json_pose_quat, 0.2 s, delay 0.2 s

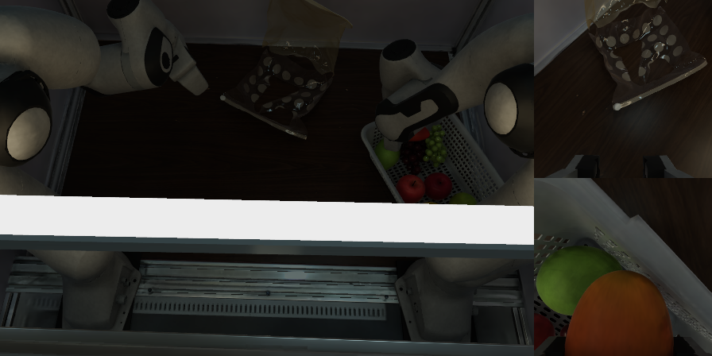R 378 -338 119, -7 -30 -95, 93 -38 5, 55. L 445 207 236, 22 -30 -93, -81 -59 0, 27. Camera -298 19 1150, 45 -1 -89, 3 -100 2
{"right": {"position": [0.378, -0.338, 0.119], "rotation": [0.105, 0.822, 0.549, -0.112], "gripper": 0.055}, "left": {"position": [0.445, 0.207, 0.236], "rotation": [0.088, 0.875, -0.445, 0.168], "gripper": 0.027}}

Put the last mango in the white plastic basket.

{"right": {"gripper": 0.068}, "left": {"gripper": 0.028}}
